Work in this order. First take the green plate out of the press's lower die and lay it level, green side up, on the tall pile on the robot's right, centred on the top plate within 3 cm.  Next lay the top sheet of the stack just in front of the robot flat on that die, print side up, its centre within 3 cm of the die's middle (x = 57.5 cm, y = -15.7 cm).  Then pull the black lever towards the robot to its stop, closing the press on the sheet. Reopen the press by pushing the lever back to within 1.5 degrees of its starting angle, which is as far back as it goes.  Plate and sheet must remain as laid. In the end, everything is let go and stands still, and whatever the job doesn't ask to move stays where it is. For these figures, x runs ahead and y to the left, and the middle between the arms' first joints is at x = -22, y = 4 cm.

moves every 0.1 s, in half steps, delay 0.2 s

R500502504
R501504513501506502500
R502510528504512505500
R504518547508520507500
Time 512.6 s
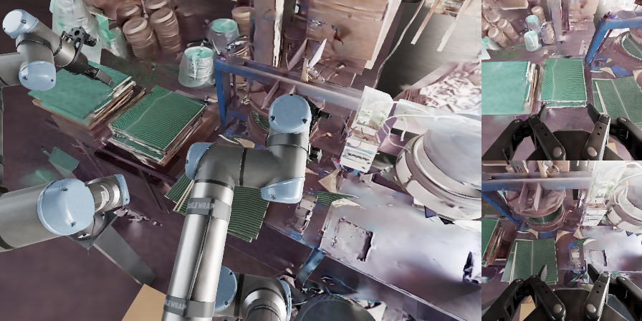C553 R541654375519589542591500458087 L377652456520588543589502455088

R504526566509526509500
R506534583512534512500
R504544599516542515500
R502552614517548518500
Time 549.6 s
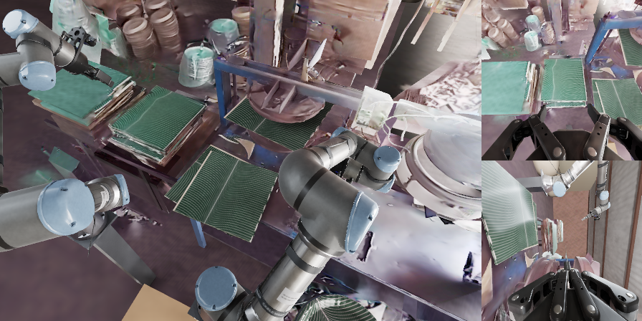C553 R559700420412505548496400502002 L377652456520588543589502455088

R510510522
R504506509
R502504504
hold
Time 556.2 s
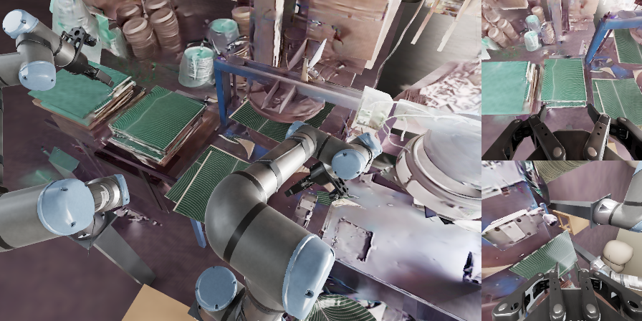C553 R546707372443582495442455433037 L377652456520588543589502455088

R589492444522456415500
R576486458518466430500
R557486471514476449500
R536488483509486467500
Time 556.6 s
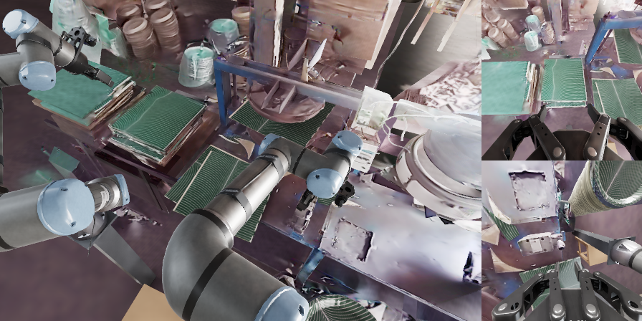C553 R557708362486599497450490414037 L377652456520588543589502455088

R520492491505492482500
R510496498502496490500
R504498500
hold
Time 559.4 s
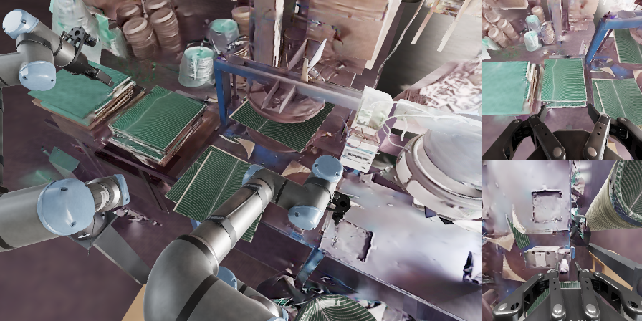C553 R562721358504600507455508411037 L377652456520588543589502455088

R489506476520500491500
R489506476520500491500
R489506476520500491500
R491506480515500493500
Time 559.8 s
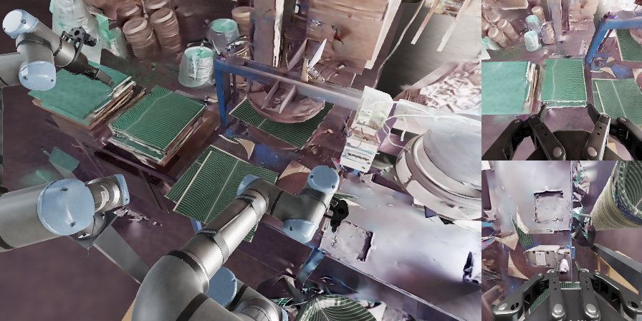C553 R561721356508599514455516412037 L377652456520588543589502455088

R492506482515500493500
R492506482513500494500
R492506484513500494500
R492506484513500494500
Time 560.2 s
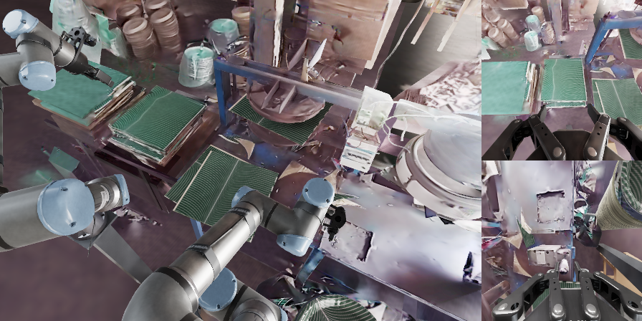C553 R560722354511597522456524413037 L377652456520588543589502455088

R492506484513500494500
R493506485511500495500
R493506485511500495500
R494506487509500496500
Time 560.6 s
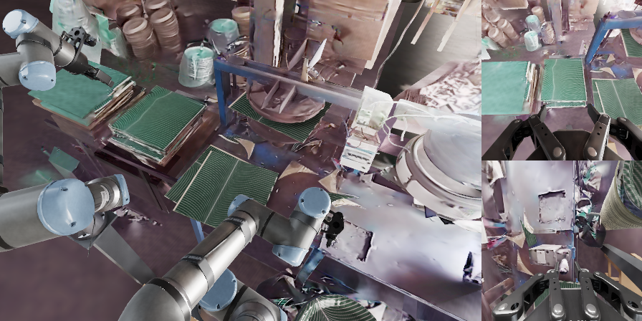C553 R559722352514595527457530415037 L377652456520588543589502455088

R494506487509500496500
R495506489507500497500
R495506489507500497500
R495506489505500497500
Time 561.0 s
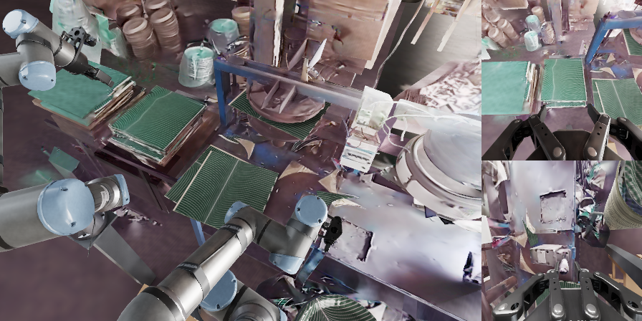C553 R558723351516593532458536417037 L377652456520588543589502455088

R495506489505500497500
R495506489505500497500
R496506491505500497500
R496506491505500497500
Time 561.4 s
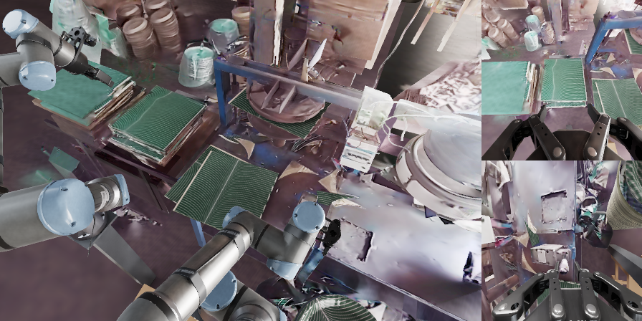C553 R558723350517592534458538418037 L377652456520588543589502455088

R496506491505500497500
R496506491505500497500
R495506489505500497500
R496506491
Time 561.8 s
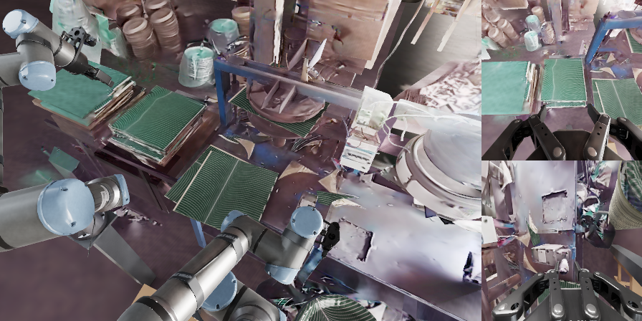C553 R558723349519591537459541419037 L377652456520588543589502455088

R497504493
R497504495
R497504495
R497504495
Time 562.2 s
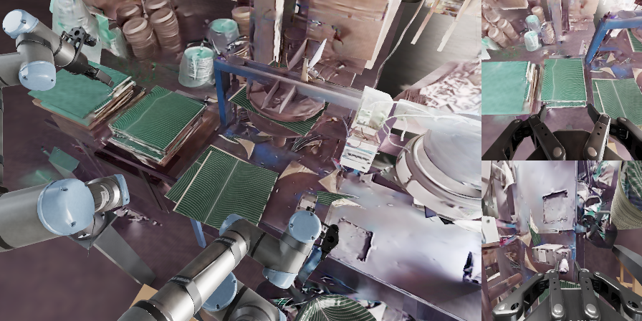C553 R557724349520590539459543420037 L377652456520588543589502455088

R497504495
R498504496
R500500500
hold
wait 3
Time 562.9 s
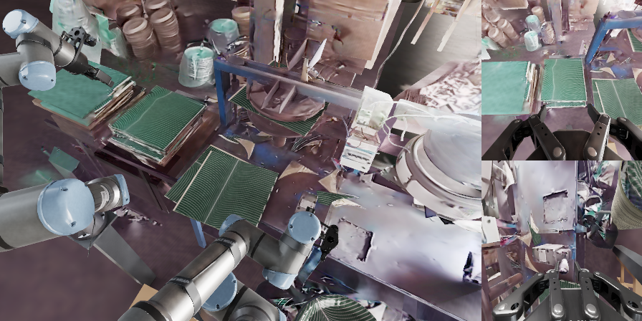C553 R557724349520590539459544420037 L377652456520588543589502455088

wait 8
R502498504495500503500
R506498508487500506500
R509496514482500508500
R510494517478500510500
R509494515480500509500
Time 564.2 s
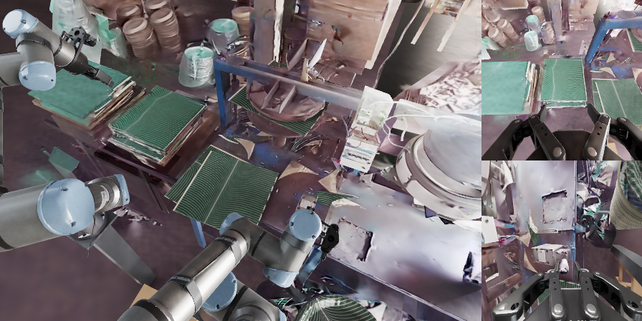C553 R557724349519591537459541419037 L377652456520588543589502455088

R507494515484500508500
R506494513485500507500
R506494513487500506500
R507494515487500506500
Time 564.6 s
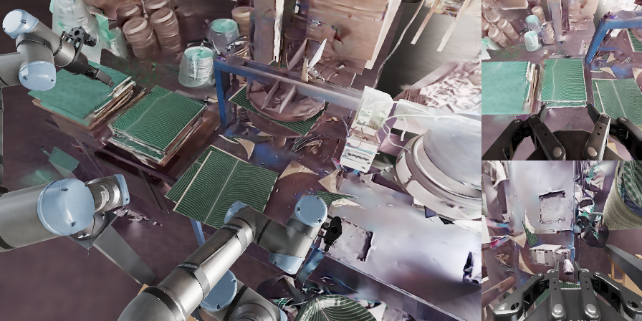C553 R559723351515594529458533416037 L377652456520588543589502455088

R509494514486500509500
R510492517486500509500
R511492519485500509500
R511492519482500508500
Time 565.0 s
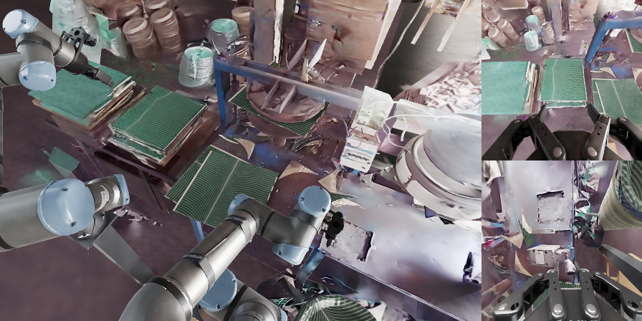C553 R559723352513596524457527414037 L377652456520588543589502455088

R511494519482500508500
R512494521482500508500
R512494521482500508500
R512494521482500508500
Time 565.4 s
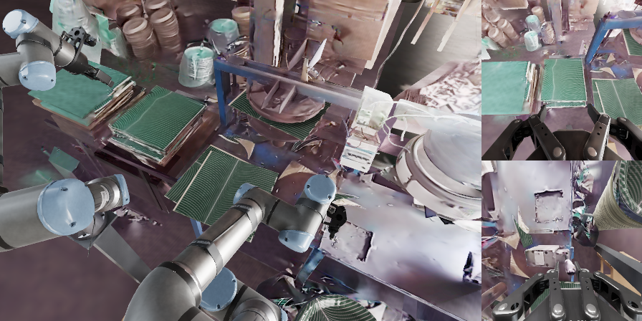C553 R560722354509598517456519412037 L377652456520588543589502455088

R510494522482500508500
R510496522482500508500
R510496522482500508500
R511496524483500510500
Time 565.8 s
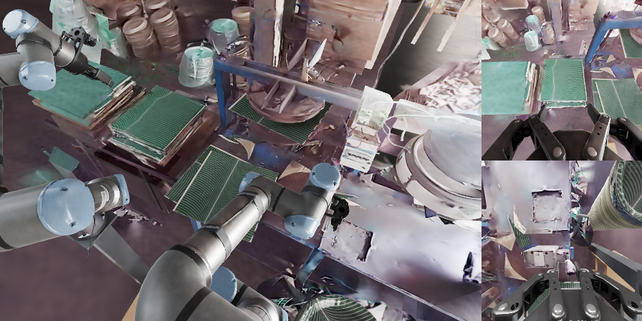C553 R561722356505599509455510411037 L377652456520588543589502455088

R511496524481500511500
R510498522483500510500
R509498520484500508500
R508498518487500506500
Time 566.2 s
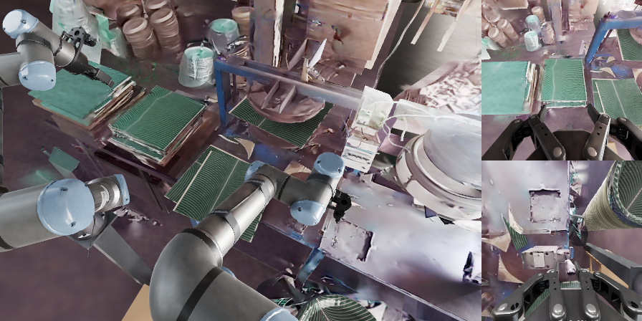C553 R562721358501600501455501411037 L377652456520588543589502455088

R508498516489500505500
R507498515491500504500
R506498513493500503500
R505498511
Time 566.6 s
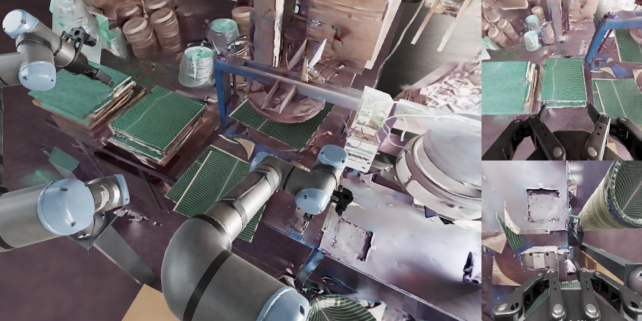C553 R563721360498600495455494411037 L377652456520588543589502455088

R504498509
R501498502504500498500
R498498496509500496500
R497486493513500494500
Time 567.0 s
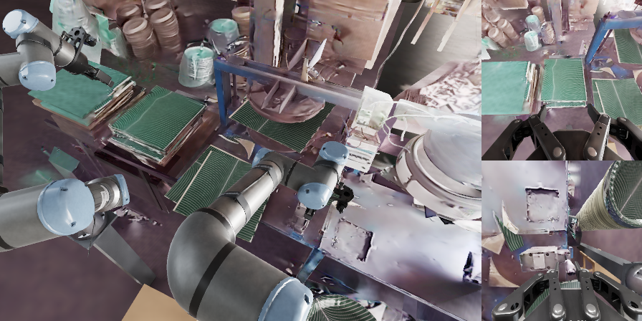C553 R564721361497600492455491411037 L377652456520588543589502455088

R495476489516500492500
R494466487513500494500
R495460489511500495500
R497456493507500497507
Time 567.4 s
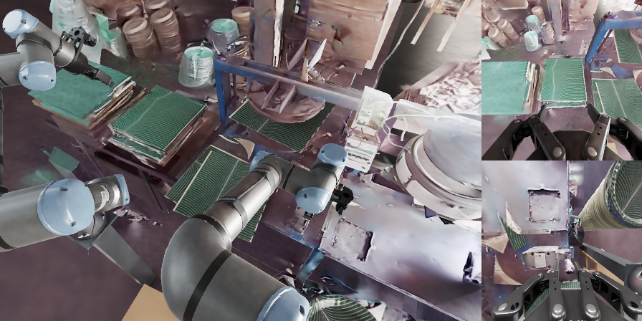C553 R563720360499600497455497411037 L377652456520588543589502455088

R497454495504500498507
R498452496502500499529
R499450498502500499529
R499450498502500499540
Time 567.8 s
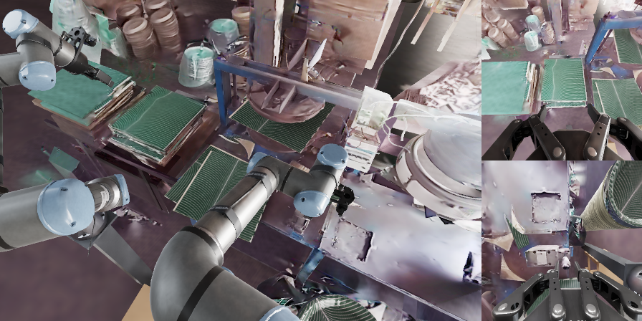C553 R563715359501600500455500411039 L377652456520588543589502455088

R500450500500500500540
R500460500500500500533
R500472500500500500521
R500482500500500500512
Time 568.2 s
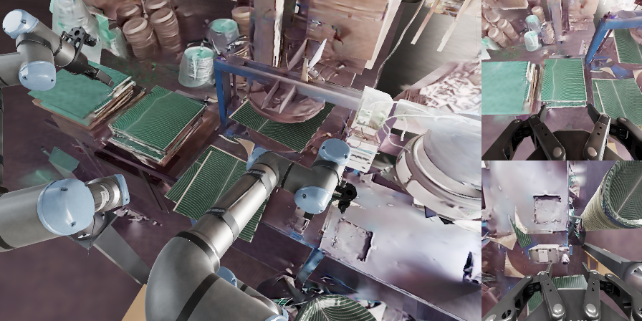C553 R563709359501600500455501411076 L377652456520588543589502455088

R500490500500500500505
R500494500
hold
hold
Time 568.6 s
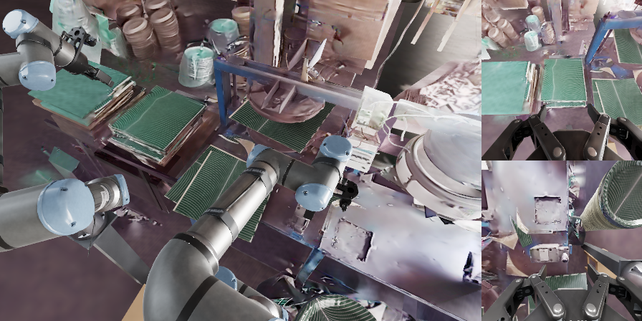C553 R563707359501600500455501411087 L377652456520588543589502455088

hold
hold
hold
hold
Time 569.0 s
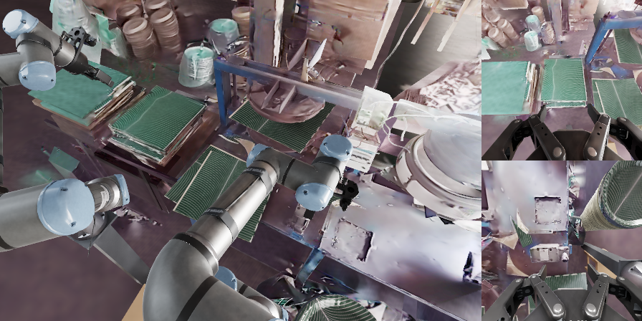C553 R563707359501600500455501411087 L377652456520588543589502455088

hold
hold
hold
hold
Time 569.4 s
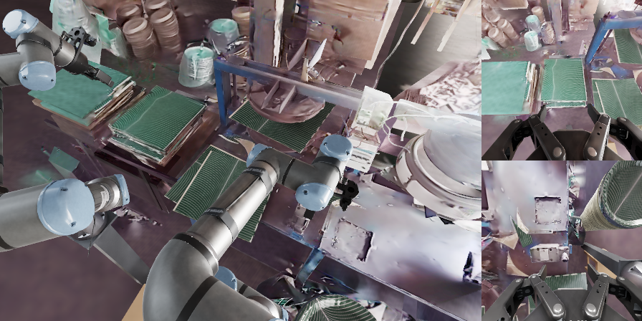C553 R563707359501600500455501411087 L377652456520588543589502455088

hold
hold
hold
hold
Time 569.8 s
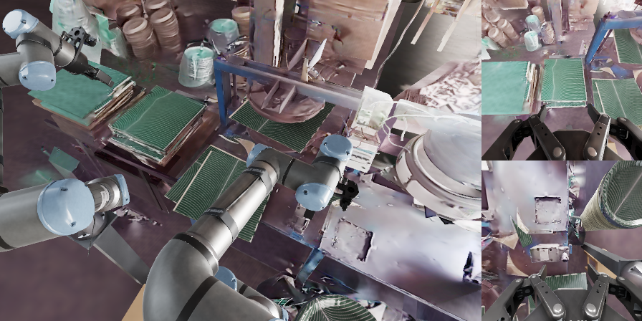C553 R563707359501600500455501411087 L377652456520588543589502455088

hold
hold
hold
hold
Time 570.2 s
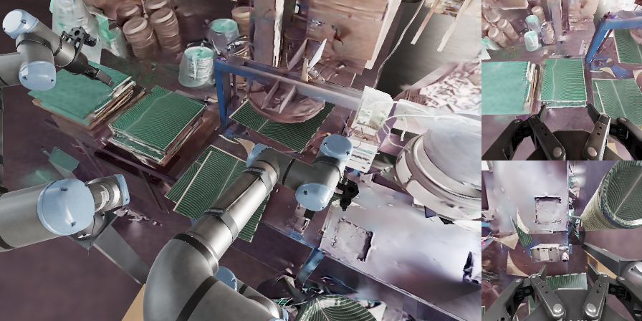C553 R563707359501600500455501411087 L377652456520588543589502455088

done
